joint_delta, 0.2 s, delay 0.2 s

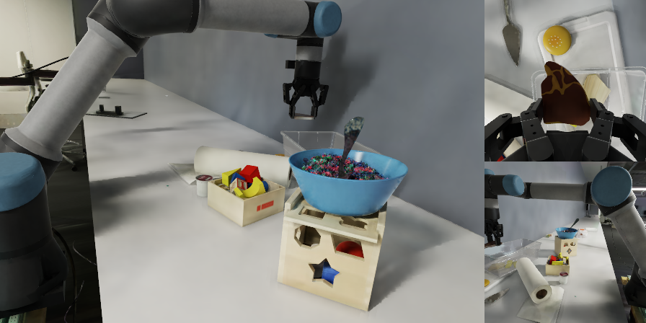R joints -177 -53 52 -89 -91 -70, 737 173 191, -1 -2 -100, 96 -29 0, 56. Camera 126 -626 350, 43 85 -31, 90 -44 5

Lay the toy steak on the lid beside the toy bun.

R558575298626500558479
